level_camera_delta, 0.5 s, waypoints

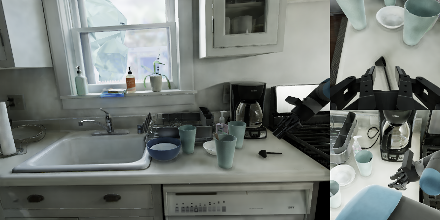R 499 320 840, -68 73 8, 15 4 99, 36. Camera 426, -1 22 98, 100 5 0

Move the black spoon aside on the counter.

R518545506504471513490
